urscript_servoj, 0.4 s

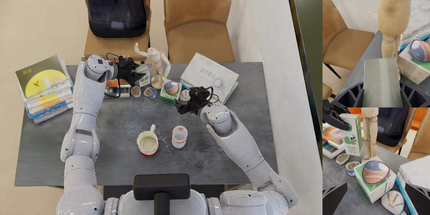R joints 98 51 -118 -108 35 40 3, 482 -93 146, 66 48 -58, 59 -81 0, 80. L joints 42 -74 -65 -45 9 16 -67, 606 92 135, 30 -68 -67, -91 -41 0, 35. Camera 13 -9 1305, 34 1 -94, -1 -100 -2
servoj([1.7139, 0.8941, -2.0659, -1.8787, 0.6133, 0.6996, 0.0571]) # right
rq_move(27) # right
servoj([0.7278, -1.2856, -1.1402, -0.7778, 0.1582, 0.2872, -1.1623]) # left
rq_move(155) # left

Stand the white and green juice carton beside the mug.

rq_move(26) # right
servoj([0.7545, -1.2723, -1.1460, -0.8270, 0.1522, 0.3037, -1.1625]) # left
rq_move(255) # left
